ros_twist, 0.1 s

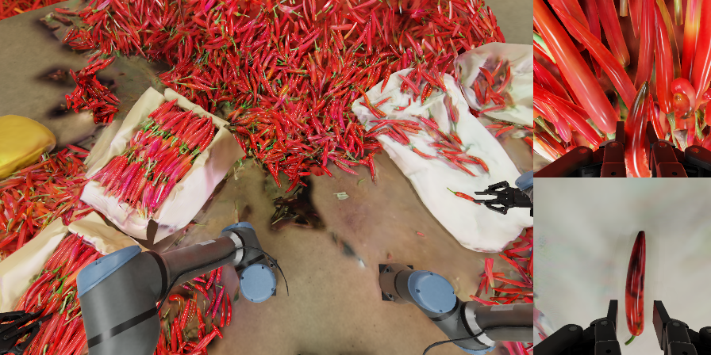R 353 -626 72, 18 51 -84, -94 33 0, 32. L -105 899 263, 39 -28 -88, 58 81 0, 18. Camera 98 248 1024, 31 2 -95, 4 -100 -1

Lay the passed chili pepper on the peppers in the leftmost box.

right_twist: {linear: {x: 0.000, y: -0.003, z: -0.054}, angular: {x: 0.00, y: 0.00, z: 0.00}}
right_gripper: {position: 0.032}
left_twist: {linear: {x: -0.003, y: 0.001, z: -0.041}, angular: {x: 0.00, y: 0.00, z: 0.00}}
left_gripper: {position: 0.017}
